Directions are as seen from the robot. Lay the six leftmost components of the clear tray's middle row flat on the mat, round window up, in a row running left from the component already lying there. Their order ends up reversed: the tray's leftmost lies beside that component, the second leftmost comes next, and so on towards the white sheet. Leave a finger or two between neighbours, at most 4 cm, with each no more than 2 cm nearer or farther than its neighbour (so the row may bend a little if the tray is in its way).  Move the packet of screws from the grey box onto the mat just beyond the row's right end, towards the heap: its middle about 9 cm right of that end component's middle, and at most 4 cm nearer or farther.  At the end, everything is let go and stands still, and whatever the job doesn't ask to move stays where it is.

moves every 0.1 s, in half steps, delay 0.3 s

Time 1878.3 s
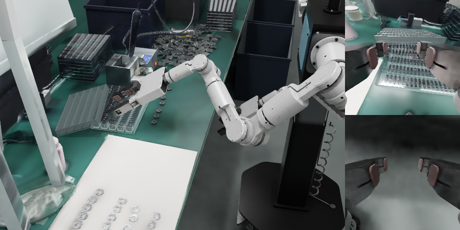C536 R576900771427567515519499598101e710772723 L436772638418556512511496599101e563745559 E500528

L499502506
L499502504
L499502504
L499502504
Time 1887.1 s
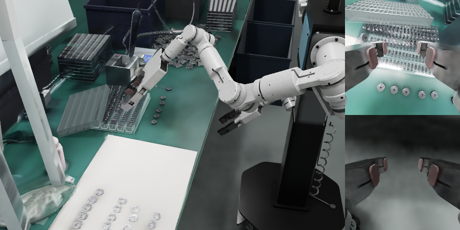C536 R576900771427567515519499598101e710772723 L450776658438578508505493600101e556719581 E500528

L507500503
L507500503
L507502503
L507502503
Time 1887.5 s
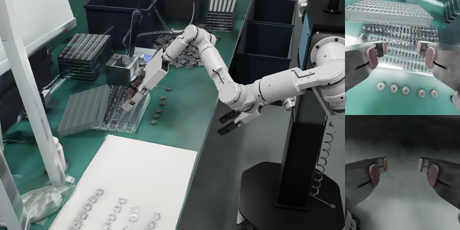C536 R576900771427567515519499598101e710772723 L451776658438578508504493600101e556719581 E500528

L504500501
L507502503
L507502503
L507502503
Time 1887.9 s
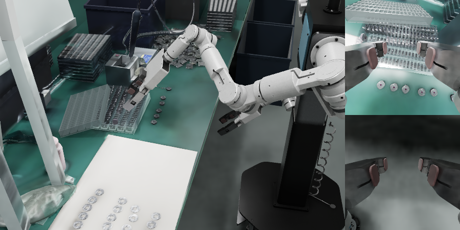C536 R576900771427567515519499598101e710772723 L452776658438578508505493600101e556720581 E500528

L507502503
L507500503
L507502503
L502502502
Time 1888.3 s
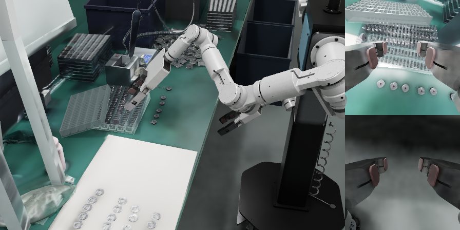C536 R576900771427567515519499598101e710772723 L453776658438578508505493600101e556720581 E500528

hold
hold
L503502504
hold
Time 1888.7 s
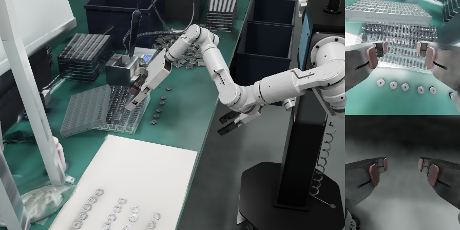C536 R576900771427567515519499598101e710772723 L454776658438578508505493600101e556720581 E500528

L501498504
L497498505
L495490505
L494484503
L491480496499502506500
L489480488500504512500
L487480486501504514500
L489488484498504513500
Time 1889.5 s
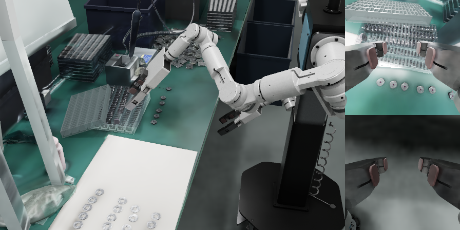C536 R576900771427567515519499598101e710772723 L453774659438578508504493600101e556721580 E500528

L488492482498504511500
L486496478498502511500
L483498477500502510500
L486500478500502510500
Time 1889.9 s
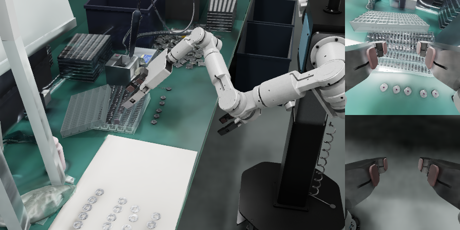C536 R576900771427567515520499598101e710772723 L450771655431572510508494600101e556725574 E500528

L486500478498502509500e516540487
L491500485499502506500e520536496
L495506487501502506500
L491504485499502506500
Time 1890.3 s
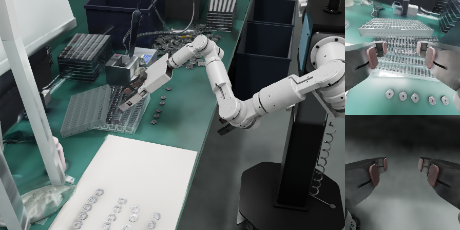C536 R576900771427567515520499598101e710772723 L446771649425566509509496600101e556731568 E500528

L491502484499500504500
L493500485499500504500e518528497
L493502487501502506500e520532498
L494504489
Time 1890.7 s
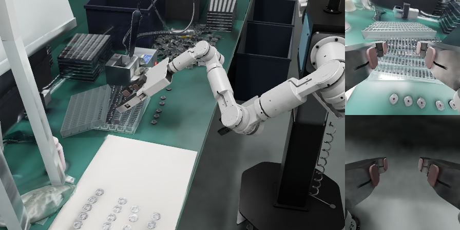C536 R576900771427567515520499598101e710772723 L445771647423563510510496599101e559737566 E500528

L496502491498500502500
L494500491499500504500
L495500493e514522499
L496502491498500502500e517522503
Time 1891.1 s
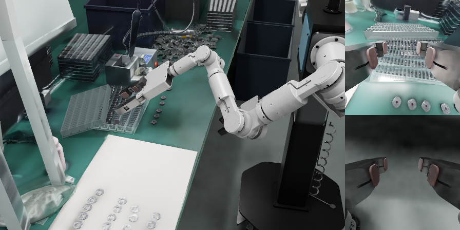C536 R576900771427567515520499598101e710772723 L444772644421561511510495599101e561741564 E500528

L496502493501500504500
L499500496
L499500496
L497500496
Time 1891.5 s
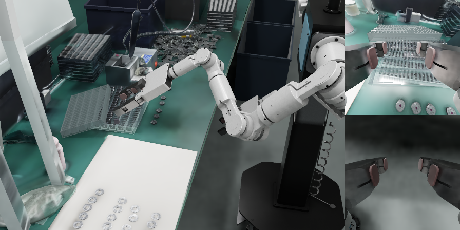C536 R576900771427567515520499598101e710772723 L443772643420559511511496599101e563743564 E500528

L497500495
L497500495498502502500e513514502
L497500495e513516502
L499504494
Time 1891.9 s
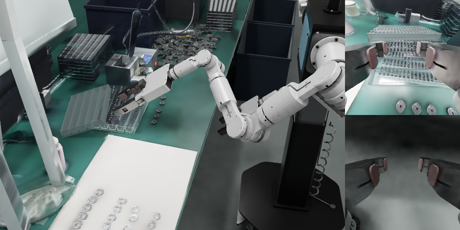C536 R576900771427567515520499598101e710772723 L443772642419558511511496599101e564745563 E500528

L497500496500500502500
L497500495
L499502494
L497500495498500502500
